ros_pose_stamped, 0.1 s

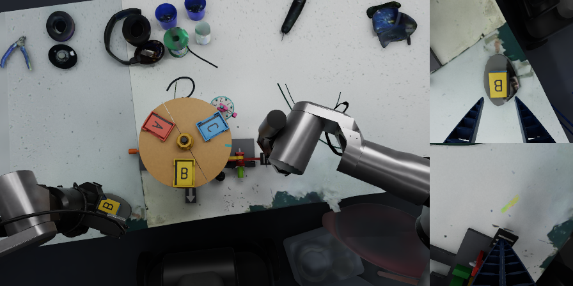R 322 -210 57, 0 2 -100, -90 -43 -1, 0. L 238 241 80, -3 -9 -100, -89 46 -1, 47. Camera 241 -57 859, 17 -2 -99, -11 -99 0
right_pose: {position: {x: 0.3215, y: -0.2104, z: 0.0572}, orientation: {x: -0.846, y: 0.533, z: 0.002, w: 0.008}}
right_gripper: {position: 0.0000}
left_pose: {position: {x: 0.2382, y: 0.2414, z: 0.0797}, orientation: {x: 0.520, y: -0.853, z: 0.029, w: 0.036}}
left_gripper: {position: 0.0470}

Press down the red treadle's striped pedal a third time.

right_pose: {position: {x: 0.3191, y: -0.2112, z: 0.0451}, orientation: {x: -0.846, y: 0.533, z: 0.005, w: 0.006}}
left_pose: {position: {x: 0.2393, y: 0.2399, z: 0.0863}, orientation: {x: 0.521, y: -0.852, z: 0.029, w: 0.036}}
left_gripper: {position: 0.0464}
